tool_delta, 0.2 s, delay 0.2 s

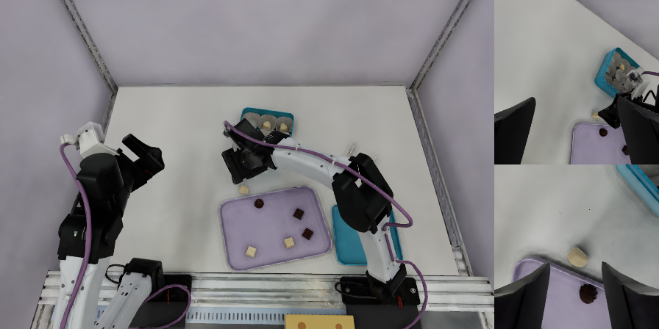R -41 892 478, -37 88 31, 83 17 53, 55. L -265 653 396, -8 37 92, 85 -46 26, 86. Camera 965, -3 86 50, 100 3 0

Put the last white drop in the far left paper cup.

R491501498479481540501 L500500500
